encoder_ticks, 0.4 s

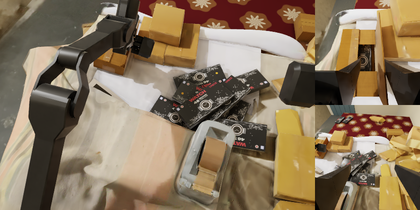R joints 1 71 75 -45 -1 0, 356 -233 317, 76 2 -65, 2 -100 -1, 86. L joints -5 148 120 -24 -14 6, 631 222 41, 61 19 -77, -2 -97 -26, 42. Camera 82 10 642, 47 8 -88, 18 -98 0
2055,2855,2898,1541,2037,2048,86,1987,3730,3410,1770,1883,2116,42

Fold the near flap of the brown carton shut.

2055,2855,2898,1541,2037,2048,86,2017,3727,3392,1791,1897,2141,43
